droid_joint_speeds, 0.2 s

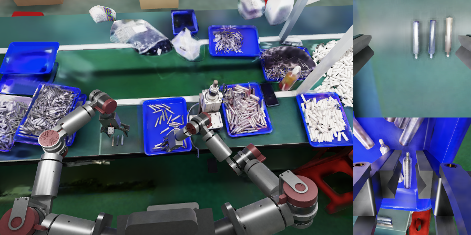R joints 150 -97 -109 -43 35 82 120, 401 14 26, 7 42 -91, -99 -8 -11, 15. L joints 5 75 4 -44 -102 84 140, 464 255 87, -16 -6 -99, 6 100 -7, 81. Camera -16 -35 1322, 42 -3 -91, -8 -100 -1

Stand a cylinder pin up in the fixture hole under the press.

[0.03, -0.03, 0.00, 0.10, 0.00, -0.05, -0.02, 0.83, 0.00, 0.00, 0.00, 0.00, 0.00, 0.00, 0.00, 0.00]
